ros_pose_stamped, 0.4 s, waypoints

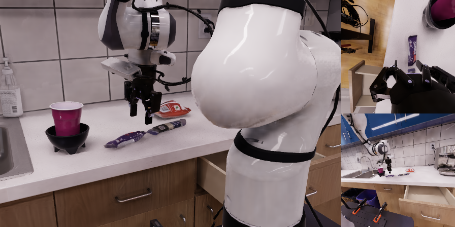R 542 -28 275, 10 4 -99, 95 28 11, 67. Camera -309 310 568, 85 -44 -29, -46 -89 0
pose: {position: {x: 0.5423, y: -0.0277, z: 0.2753}, orientation: {x: 0.598, y: 0.800, z: 0.046, w: 0.030}}
gripper: {position: 0.0672}

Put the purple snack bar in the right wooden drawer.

pose: {position: {x: 0.5806, y: 0.0064, z: 0.2661}, orientation: {x: 0.593, y: 0.805, z: -0.001, w: -0.004}}
gripper: {position: 0.0676}
